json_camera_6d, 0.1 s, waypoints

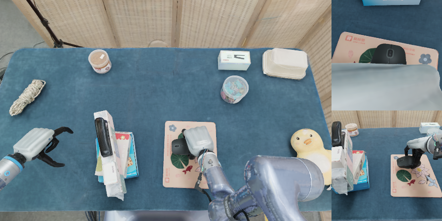R 82 133 788, -48 41 77, -18 -91 37, 57, tips -30 85 125, -44 130 145, -43 71 94, -50 77 71, -59 81 52. L -339 129 723, 55 36 76, 9 -92 38, 99, tips -12 67 141, -5 153 151, 13 75 101, 26 80 83, 41 83 71. Camera 836, -1 -36 -93
{"right": {"position": [0.082, 0.133, 0.788], "rotation": [-0.857, -0.043, -0.513, -0.175, -0.913, 0.369], "gripper": 0.057, "thumb": [-0.030, 0.085, 0.125], "index": [-0.044, 0.130, 0.145], "middle": [-0.043, 0.071, 0.094], "ring": [-0.050, 0.077, 0.071], "little": [-0.059, 0.081, 0.052]}, "left": {"position": [-0.339, 0.129, 0.723], "rotation": [-0.834, 0.144, 0.533, 0.085, -0.920, 0.382], "gripper": 0.099, "thumb": [-0.012, 0.067, 0.141], "index": [-0.005, 0.153, 0.151], "middle": [0.013, 0.075, 0.101], "ring": [0.026, 0.080, 0.083], "little": [0.041, 0.083, 0.071]}}

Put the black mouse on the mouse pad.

{"right": {"position": [0.101, 0.155, 0.809], "rotation": [-0.854, -0.026, -0.520, -0.189, -0.915, 0.357], "gripper": 0.035, "thumb": [-0.030, 0.085, 0.125], "index": [-0.044, 0.129, 0.145], "middle": [-0.043, 0.071, 0.094], "ring": [-0.050, 0.077, 0.071], "little": [-0.059, 0.081, 0.052]}, "left": {"position": [-0.339, 0.129, 0.723], "rotation": [-0.831, 0.142, 0.538, 0.085, -0.923, 0.375], "gripper": 0.104, "thumb": [-0.012, 0.068, 0.141], "index": [-0.005, 0.152, 0.151], "middle": [0.013, 0.075, 0.101], "ring": [0.026, 0.080, 0.083], "little": [0.041, 0.083, 0.071]}}
